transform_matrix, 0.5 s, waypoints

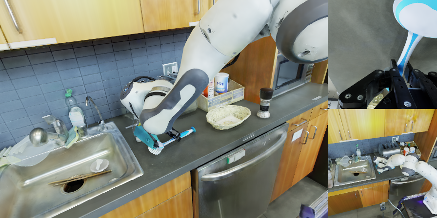R 571 308 23, 8 -56 -82, 99 14 0, 18. Camera 1 642 479, 81 -41 -42, -49 -86 -11
matrix: -0.110 0.991 0.078 0.571 0.816 0.135 -0.562 0.308 -0.567 0.001 -0.824 0.023; gripper: 0.018

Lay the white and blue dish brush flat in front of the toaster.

matrix: -0.109 0.991 0.073 0.570 0.818 0.131 -0.561 0.307 -0.565 -0.002 -0.825 0.034; gripper: 0.064
